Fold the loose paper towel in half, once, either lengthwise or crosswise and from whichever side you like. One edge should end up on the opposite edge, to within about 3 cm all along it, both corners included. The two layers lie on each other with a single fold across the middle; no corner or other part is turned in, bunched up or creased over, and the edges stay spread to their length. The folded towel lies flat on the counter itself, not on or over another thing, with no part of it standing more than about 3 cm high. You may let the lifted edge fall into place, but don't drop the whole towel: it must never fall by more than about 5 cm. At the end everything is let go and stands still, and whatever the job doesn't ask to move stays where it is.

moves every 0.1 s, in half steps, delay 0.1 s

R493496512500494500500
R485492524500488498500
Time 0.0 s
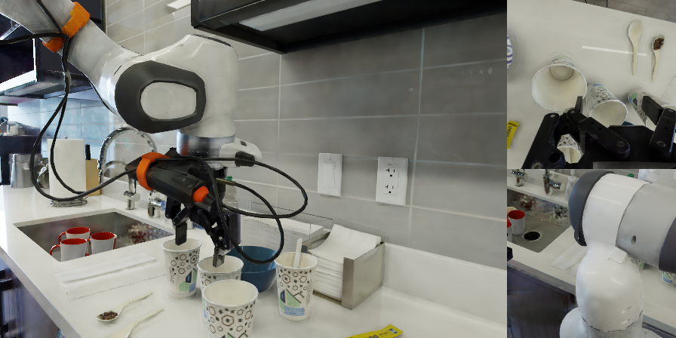C506 R477554385491597521420481557084e399447297

R469484551501476496492
R455476572501464494492
R441474598501452494487
R432476613500444492492
R423482627500438492486
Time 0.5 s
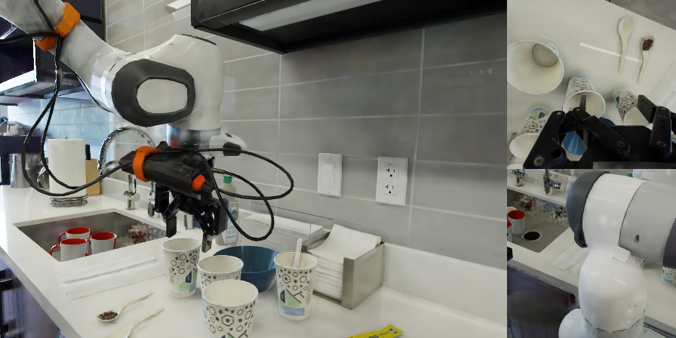C506 R468551398491597521409484538068e399447300

R419488634500434492492
R418498639498430492486
R419504643498430492492
R421514644498428492486
R423522644498428490492
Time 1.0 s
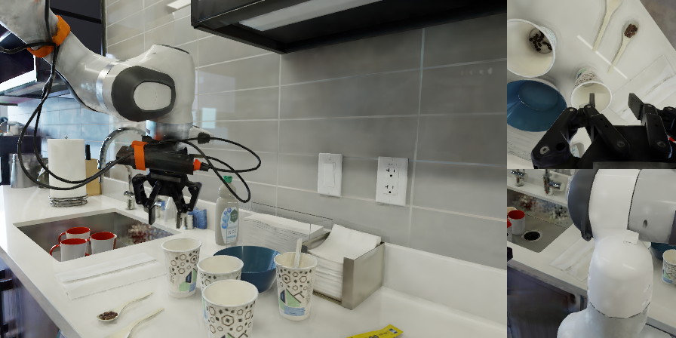C506 R451550423490598518401490497051e403448312

R425532643498428490483
R427540643498428490489
R435548634498432490491
R443556626500436490500
R457556607500446490500
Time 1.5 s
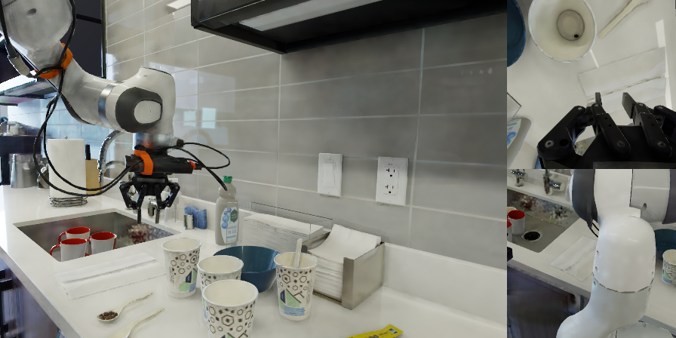C506 R434557448488598514411496455034e407453329

R466554592500452490500
R480542571500464492500
R489530556501472494500
R500516537501482496500
R506506523501490496500
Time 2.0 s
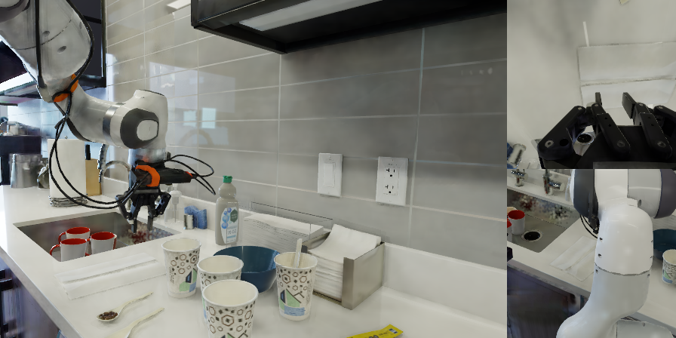C506 R428565459489599511422498437034e409459341

R507500513501494496500
R506496509501496496500
R506498507
R505498505
R503500503
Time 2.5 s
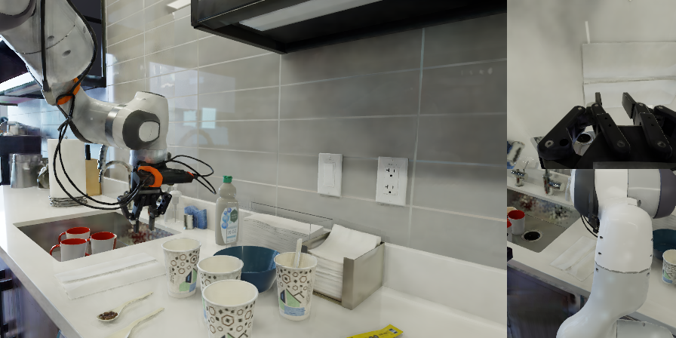C506 R429565461489599512423499436034e410460343

hold
hold
hold
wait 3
R505510511
R507522523
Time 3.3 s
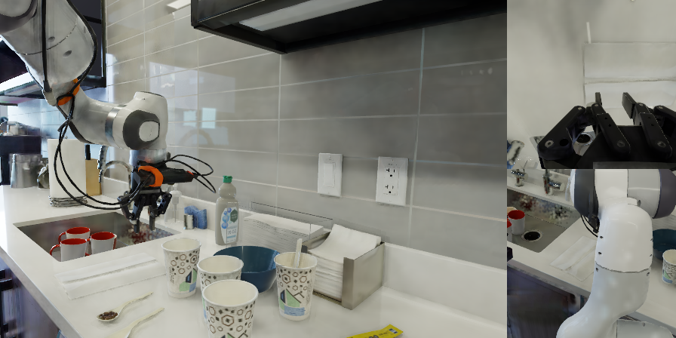C506 R429565461490599512424500436034e410460344

R512548540500498502500
R515570554
R515590556
R515602554
R510594541500498500500
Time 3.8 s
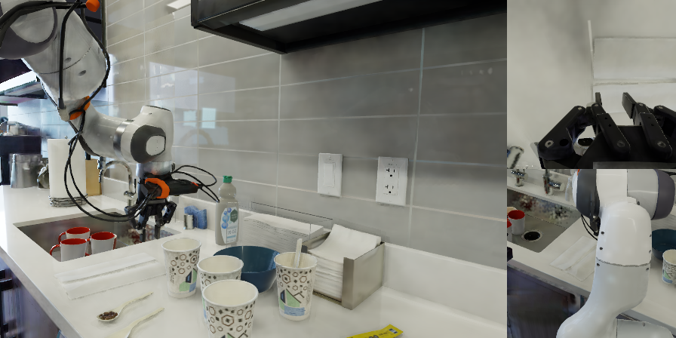C506 R431577468490599512424500435034e413467351

R507582529
R502556518
R500536510
R499520506
R499512504
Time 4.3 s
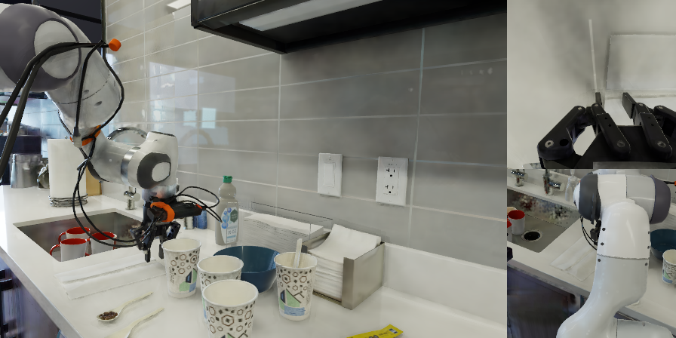C506 R432589471490599512424500434034e415473358

R499508502
R498508500
R498506500500498500466
R498504500500498500466
R498504500500500500469
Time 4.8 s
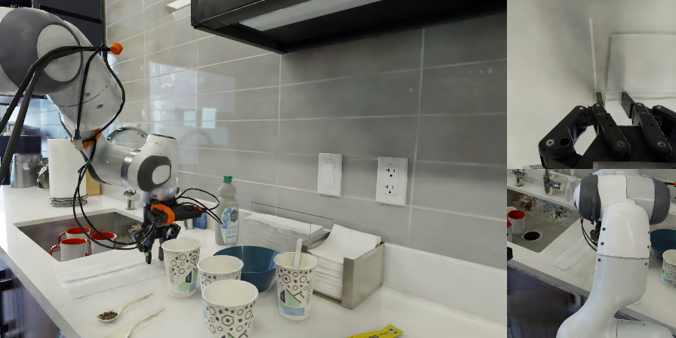C506 R432590472490599512425500434021e415474359

R500506498498500500479
R497506497498500500489
R497506497498500500492
R497506497498500500492
R497506497498500500492
R497506497
R497506497
R497506497
R499504496
R499504496
R497504497
R497504497
R499504496
R499504496
R499504496
R499504496
R499504496
R499504496
R499504496
R499504496
R499504496
R499504496
R498484499503500495492
R498464499506500490492
R495432497514500482491
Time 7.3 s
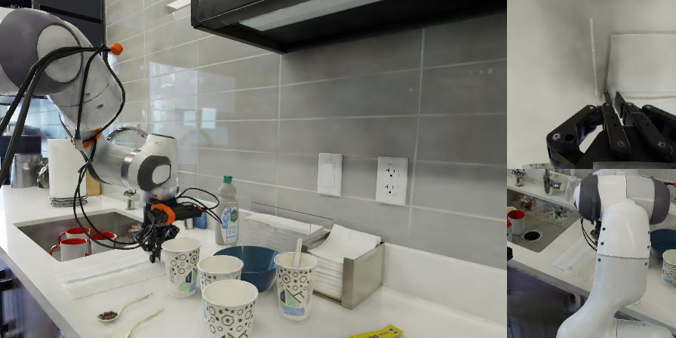C506 R432590472490599512426501433009e414473358

R494402493523502474491
R490370482531504468492
R486350468536506463492
R479344454538506460492
R474348440540506460492
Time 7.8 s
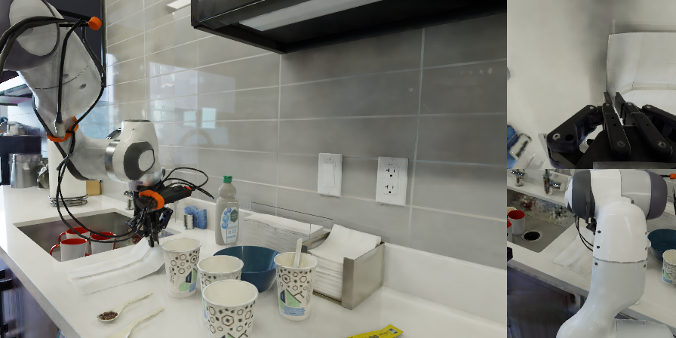C506 R430574475510596528429526434009e408465350

R460368427540504462492
R447386416543504463492
R442428413540504468491
R449456422532504480491
R450480426531504482492
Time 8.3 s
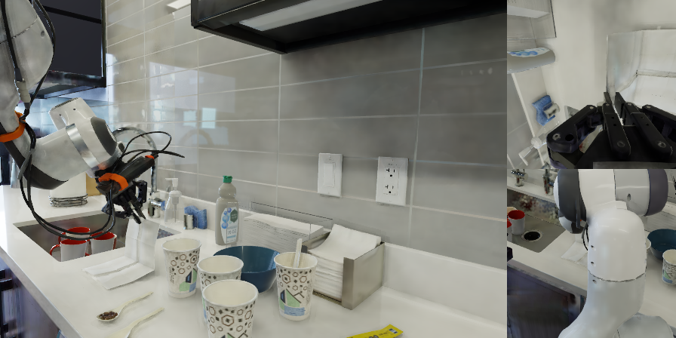C506 R422560466535581547442558443009e400455336

R461486441526504490491
R458508442526502488492
R451528440528502487492
R446544435526504488492
R443550433524506488492
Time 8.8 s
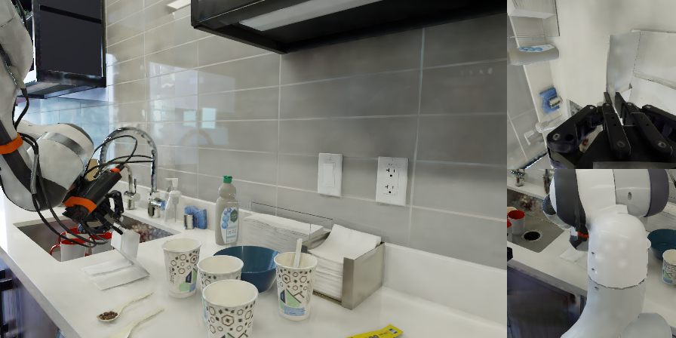C506 R413567457543569558451572451009e397453331

R437540435517506494491
R435532435512504497492
R435520435508504500492
R439512434507504503492
R447510441507504503492
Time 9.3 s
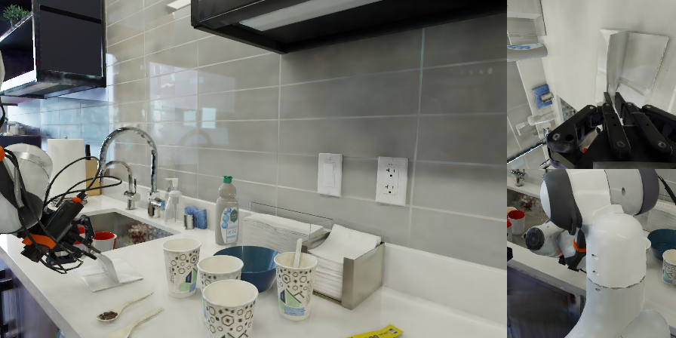C506 R401578446546565561453576454009e393453332

R456510445507504503492
R471508455507504503492
R480508466507504503491
R490502476507504503492
R494496483507504503492
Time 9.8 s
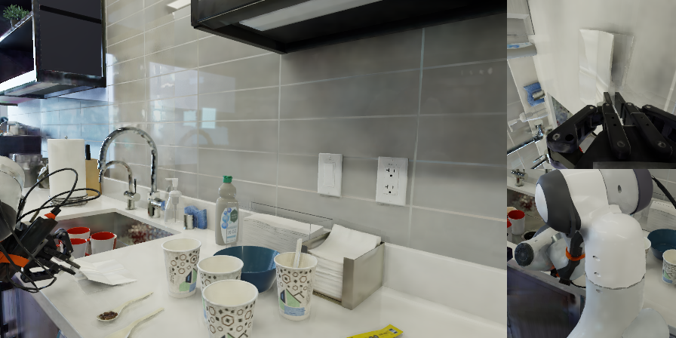C506 R394584439546565561453576455009e391453332

R497490488506504501492
R500486492504504501492
R501484494504504501492
R501484494505504503492
R501482494505504503492
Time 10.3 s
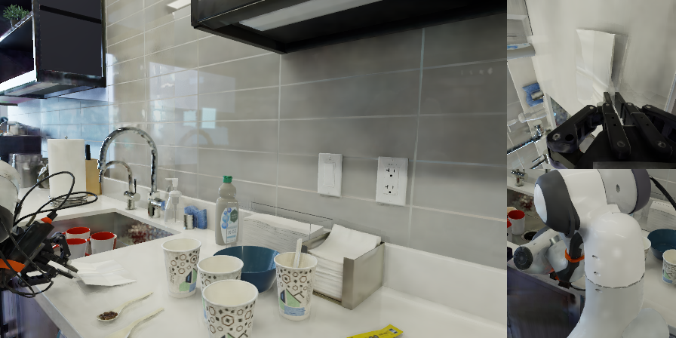C506 R393585439546564561453576455009e391453332

R501484494
R501484494
R500486492
R502488491
R503492493
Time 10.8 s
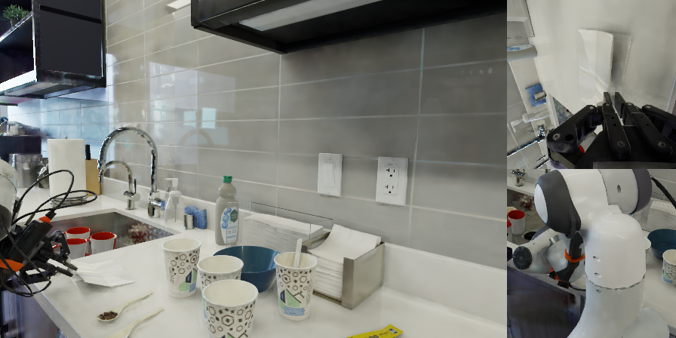C506 R393583438546564562452576457009e391453331

R501498496
R502502500
hold
R500504502
R500504502
R500504502
R500504502
R500504502
R500504502
R500504502
R500502502500500498522
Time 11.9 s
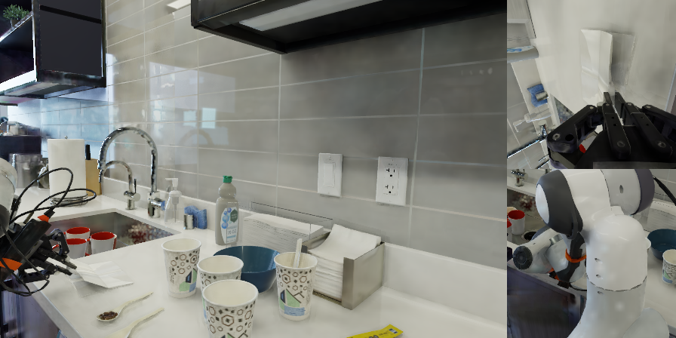C506 R393583438546564562451576458009e391452329

R498500500500498498522
R492494494500498500521
R489488488500498500512
R485466481
R482446476
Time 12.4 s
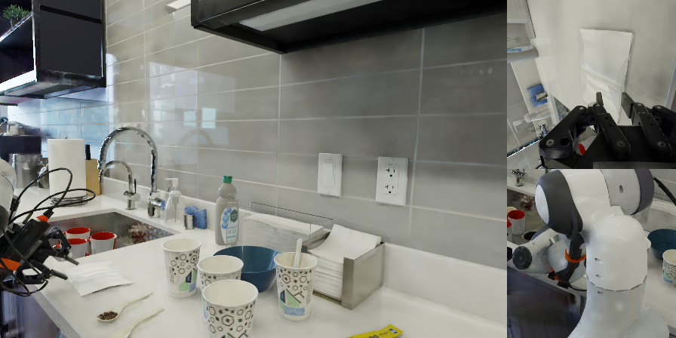C506 R392583437546564561451576458031e392452328

R484418475
R488398476
R495402479
R499414480
R502444481
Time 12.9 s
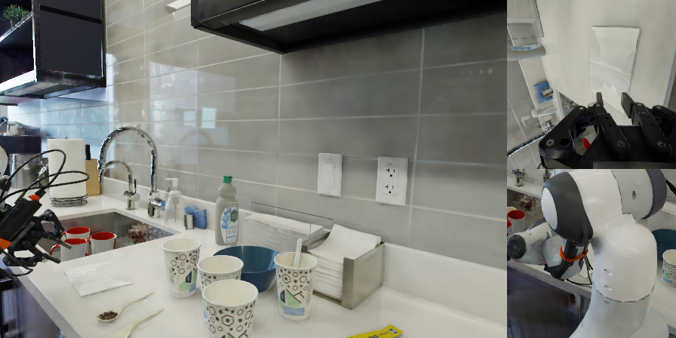C506 R390569436546564561450576458031e393449319

R502466483
R501482485
R500490490
R500490492
R499490494
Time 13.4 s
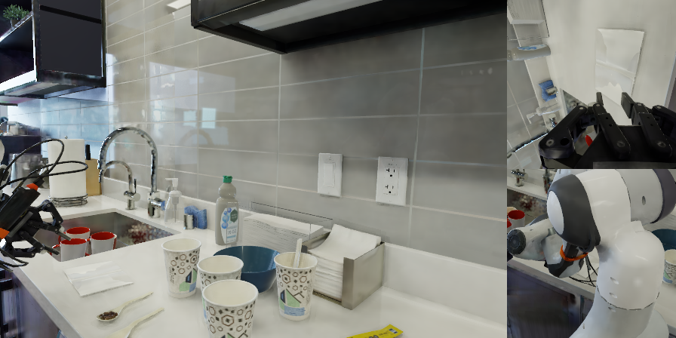C506 R390566434546564561451576458031e395448314

R499490494
R501490496
R503494497
R504498499
hold
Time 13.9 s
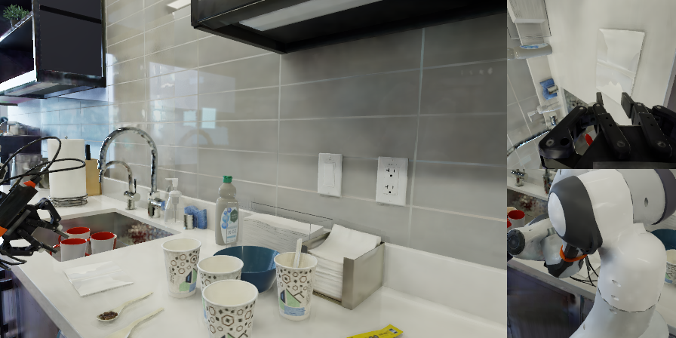C506 R390565434546563562452577458031e395448313

hold
hold
hold
hold
hold
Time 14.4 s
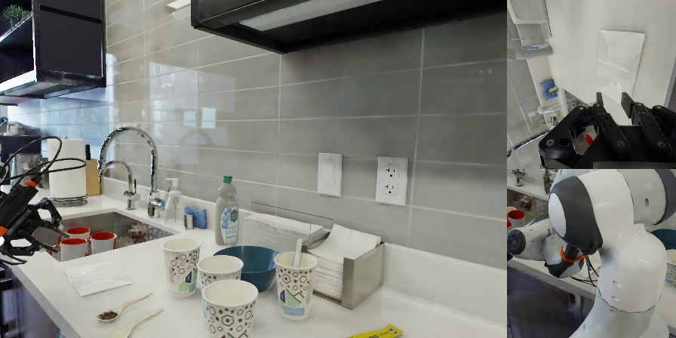C506 R390565434546563562452577458031e395448312

hold
hold
hold
hold
hold
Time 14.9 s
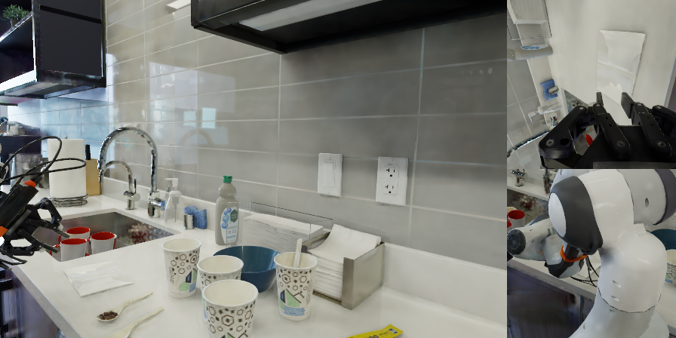C506 R390565434546563562452577458031e395448312

hold
hold
hold
hold
hold
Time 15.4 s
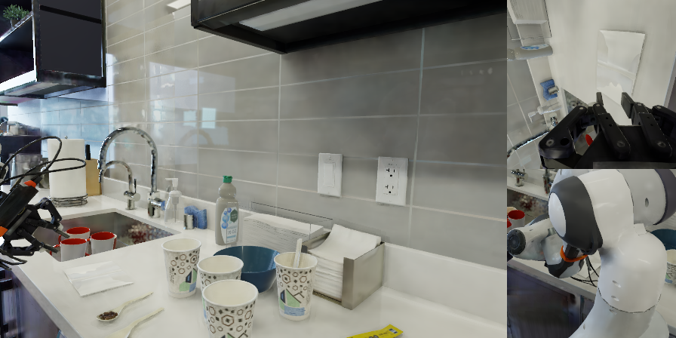C506 R390565434546563562452577458031e395448312

done
